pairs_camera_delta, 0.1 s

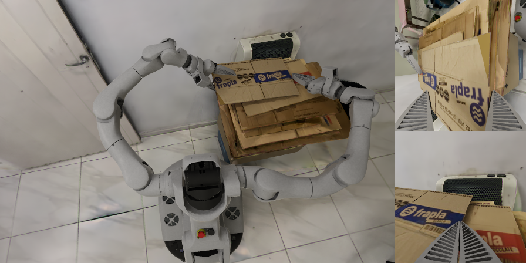R 509 -292 1101, -50 -48 72, 85 -40 33, 0. L 134 -248 1042, 73 19 65, -66 45 61, 120. Camera 1735, -1 -46 -89

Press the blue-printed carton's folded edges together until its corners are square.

R: position x=-3 y=+4 z=+5 rotation rx=-1.0 ry=-0.1 rz=-0.1 | L: position x=+2 y=-2 z=+0 rotation rx=+0.0 ry=+0.0 rz=-0.3
